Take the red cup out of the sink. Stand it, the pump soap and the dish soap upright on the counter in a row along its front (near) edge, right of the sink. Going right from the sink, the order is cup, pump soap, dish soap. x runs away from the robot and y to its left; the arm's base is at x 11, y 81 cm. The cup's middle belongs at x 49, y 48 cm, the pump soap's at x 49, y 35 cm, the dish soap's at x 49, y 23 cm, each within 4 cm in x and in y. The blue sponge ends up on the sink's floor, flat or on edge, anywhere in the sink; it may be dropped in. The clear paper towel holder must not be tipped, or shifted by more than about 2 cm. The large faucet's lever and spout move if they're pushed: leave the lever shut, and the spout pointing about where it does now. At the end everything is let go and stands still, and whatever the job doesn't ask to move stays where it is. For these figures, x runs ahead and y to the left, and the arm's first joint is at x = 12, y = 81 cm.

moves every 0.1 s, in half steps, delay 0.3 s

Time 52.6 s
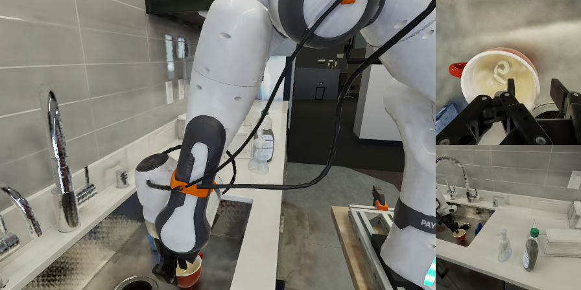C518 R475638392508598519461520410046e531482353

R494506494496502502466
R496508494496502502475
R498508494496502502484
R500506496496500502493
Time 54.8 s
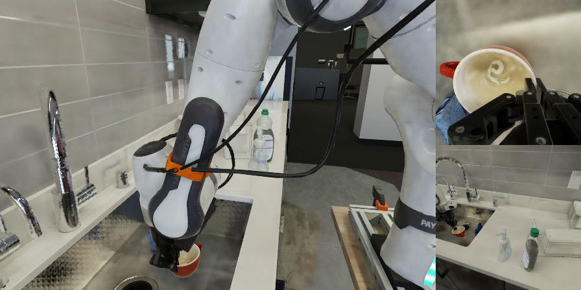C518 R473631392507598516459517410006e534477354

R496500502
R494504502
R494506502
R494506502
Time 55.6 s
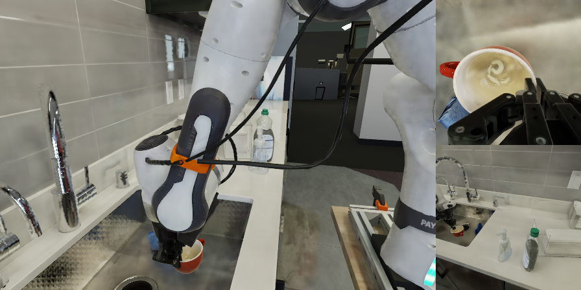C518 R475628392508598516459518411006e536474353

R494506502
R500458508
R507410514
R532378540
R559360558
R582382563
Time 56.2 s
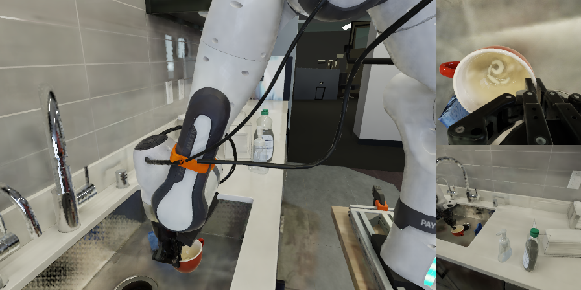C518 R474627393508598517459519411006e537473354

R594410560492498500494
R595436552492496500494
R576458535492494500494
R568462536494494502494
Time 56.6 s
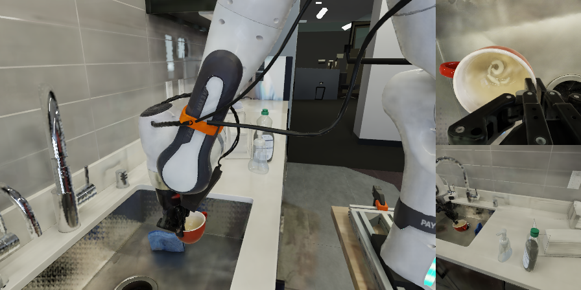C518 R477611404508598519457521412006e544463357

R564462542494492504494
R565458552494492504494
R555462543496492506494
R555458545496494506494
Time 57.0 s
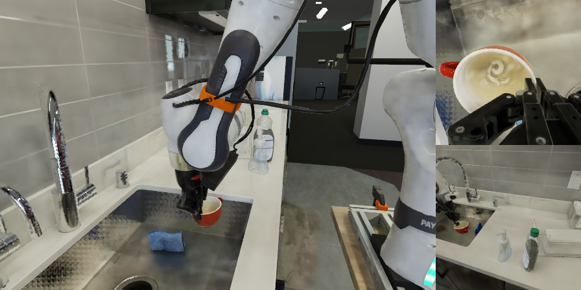C518 R488605412509598518457520412006e551456361

R555458545496492506494
R559456552496492506494
R550462541496492508494
R551462543494494508494
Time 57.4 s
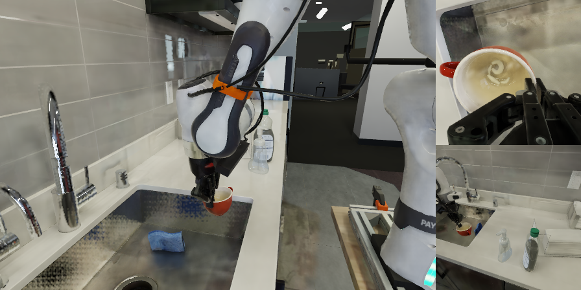C518 R496601421511598518457521412006e555453365

R553462545494492508494
R557458552496492508494
R548464541496492508494
R550462541496492508494
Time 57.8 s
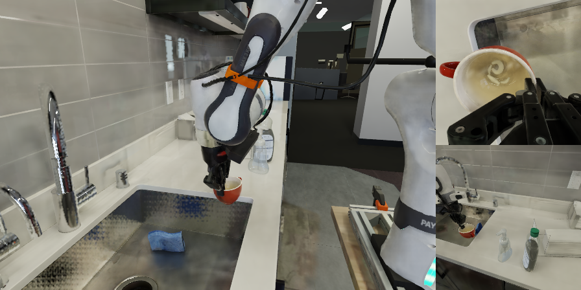C518 R504597430511598518457521412006e561449369

R550462541494492508494
R555460549496492506494
R546464539494492506494
R550468541494492506494
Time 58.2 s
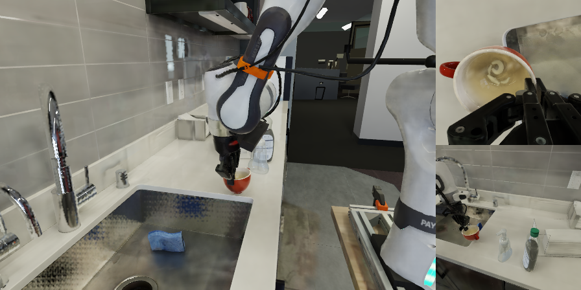C518 R512593439510598518457521412006e566447373

R551474543494492506494
R555476547494492506494
R546480539496494506494
R532502526496494506494
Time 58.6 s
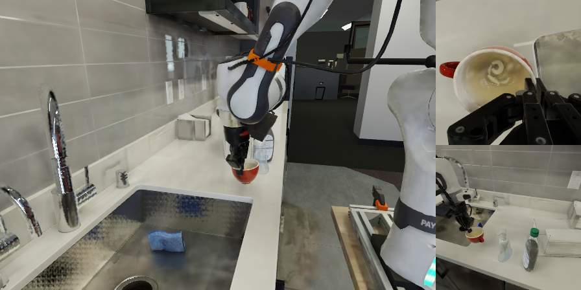C518 R519589448510598518457521412006e571445377

R517520511496492506494
R508532502496492506494
R500538502498492506494
R498538506500494506494
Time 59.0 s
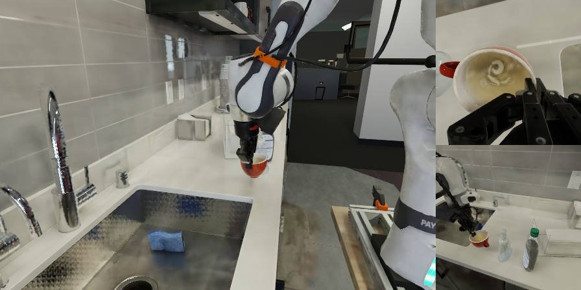C518 R527587456510598517457520412006e573444379

R497536510502494504494
R497530512502494504494
R495526512504494506494
R493524514504494506494
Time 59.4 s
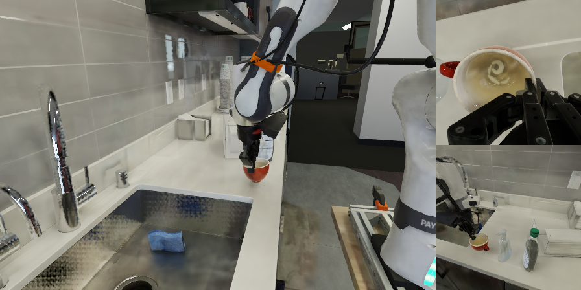C518 R528592455510598515457517411006e571446380

R493522514502494506494
R495516512502494506494
R493510512502494506494
R491506511502494506494
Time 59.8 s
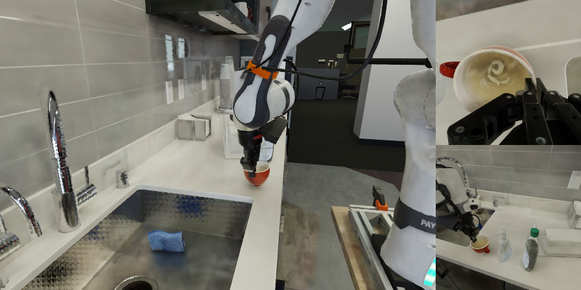C518 R529595456510598515458518411006e567447381

R489504509502494506494
R489504509502496506494
R489506509502496506494
R494506508502496504494
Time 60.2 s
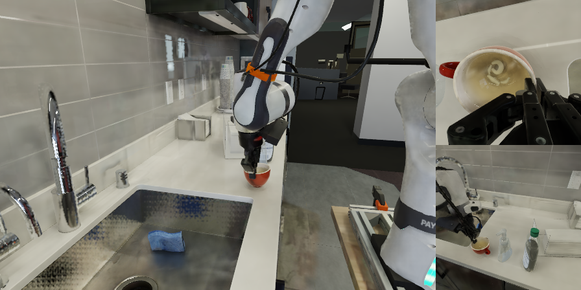C518 R530596456510598515458518411006e566448381

R498504506
R500504502
R500504500
R502504498
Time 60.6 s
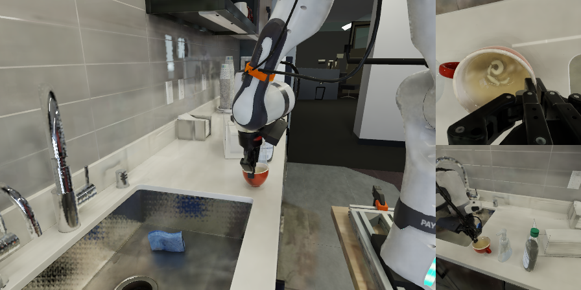C518 R528596457507599515458517411006e566448382

R502504498
R502504498
R502504498
R502504498
R502504498
R502504498
R502504498
R502504498500500498540
R502504498500500498540
R502504498500500498539
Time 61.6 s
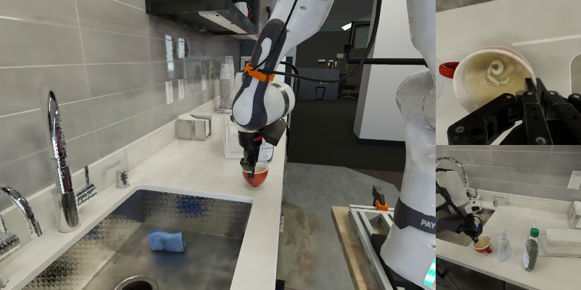C518 R528597457507599516459517410006e566448382

R498498500500500500529
R494492502500500502521
R494490502500502502512
R496490500
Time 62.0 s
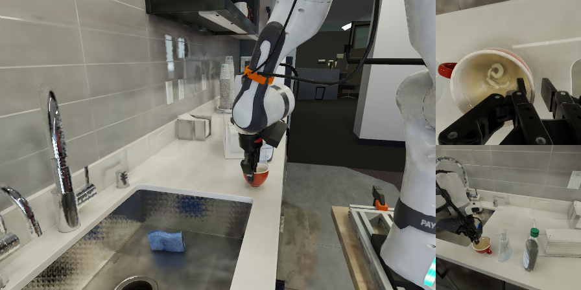C518 R529598457508598516460518410029e565449382

R498492498
R500494496
R500494496
R502494494
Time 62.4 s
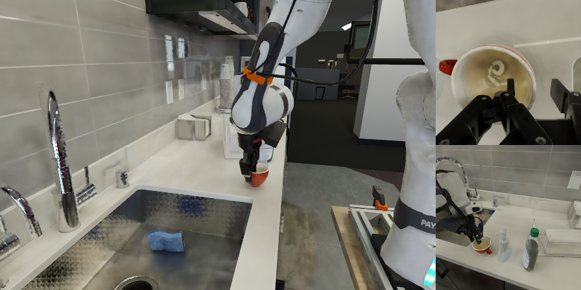C518 R528598458508598516460518410046e564449382

R502494494
R502496494
R504498494
R501456486
R497412478
R492374465500498500517
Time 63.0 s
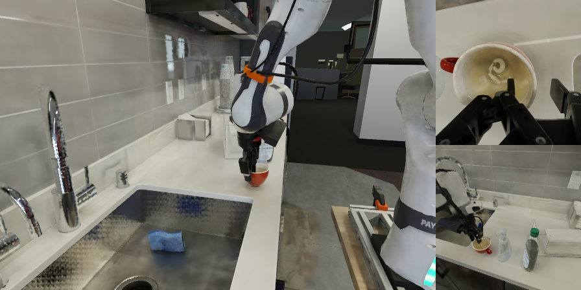C518 R528597458507598516459518410046e566448382

R487354451498498504517
R488348437496500506540
R488350431496500508531
R491390447498500508523
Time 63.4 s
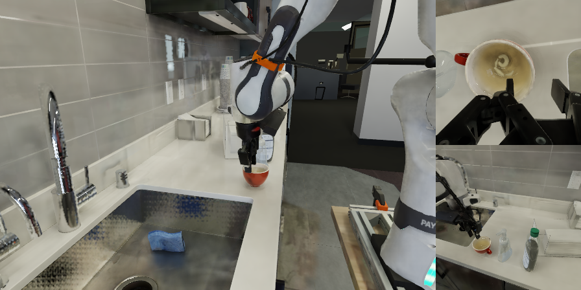C518 R527586457510598518460521411052e575444380

R494432466500498508514
R499472482500498504505
R502494494
R504502500504498496500
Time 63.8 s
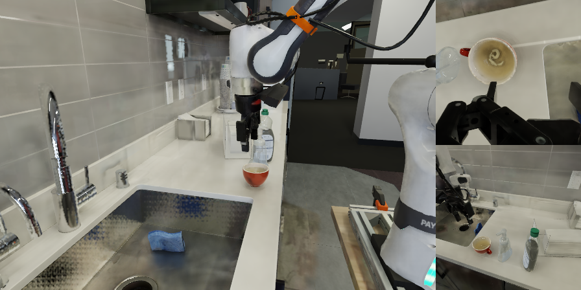C518 R525567449508599515458517411085e601439381

R502502504506498496500
R502502506504498496500
R502500506
R502500508
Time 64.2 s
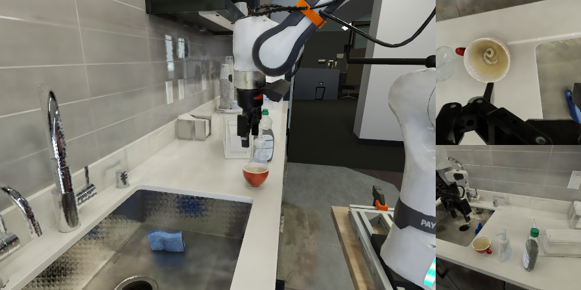C518 R525565447506599514459515410088e607439382

R502500508
R500500506
R498500504
R498500504
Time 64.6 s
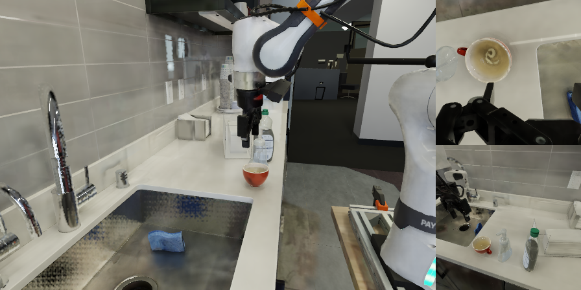C518 R526565447507599515459517410088e607439382

R496498504
R496498506
R496498504
R498498502
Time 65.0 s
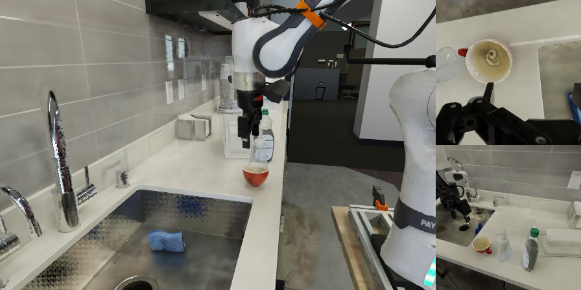C518 R526565447507599515459517410088e606439381

hold
hold
hold
hold
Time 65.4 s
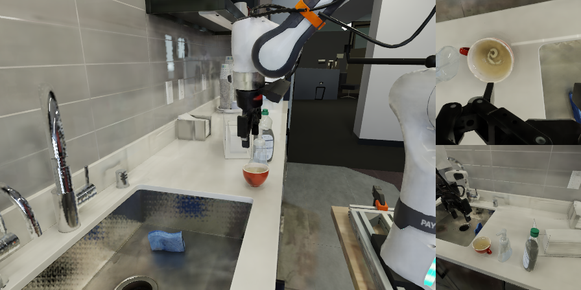C518 R526565448507598516459518410088e606439381

hold
hold
hold
hold
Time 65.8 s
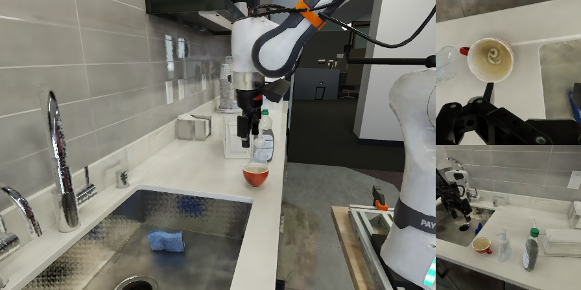C518 R526565448507598516459518410088e606439381

hold
hold
hold
hold
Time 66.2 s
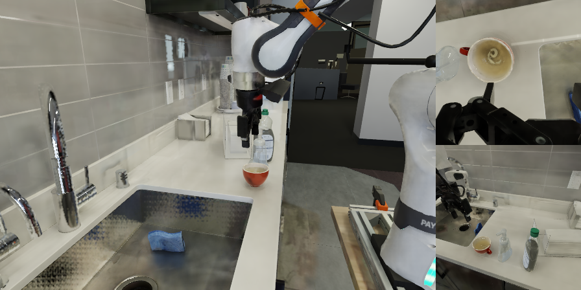C518 R526565448507598516459518410088e606439381

hold
hold
hold
hold
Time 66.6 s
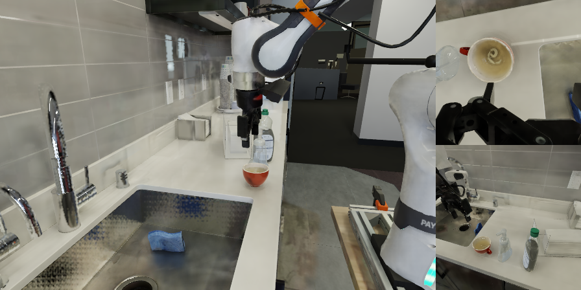C518 R526565448507598516459518410088e606439381

done
